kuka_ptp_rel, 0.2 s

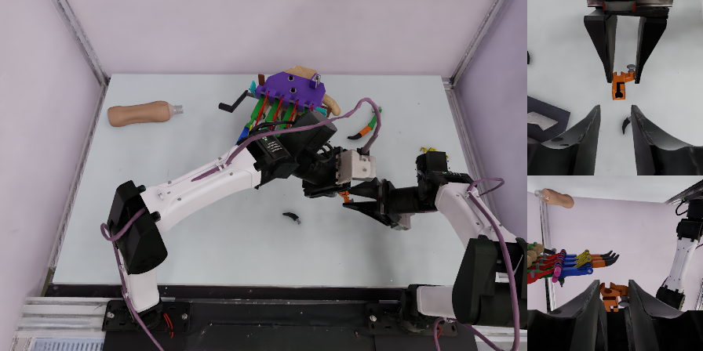R joints -4 77 44 -48 -58 96, 234 -161 163, 16 84 -53, -99 13 -9, 28. L joints -56 106 101 -42 19 34, 237 -116 219, 8 -72 -68, -98 6 -18, 30. Camera -174 18 958, 51 2 -86, 2 -100 -1

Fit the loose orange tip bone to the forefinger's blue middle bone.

R: GRIP(0.0)
L: PTP_REL {A1 -0.02, A2 0.78, A3 0.09, A4 0.65, A5 -0.01, A6 -0.01}
L: GRIP(30.7)
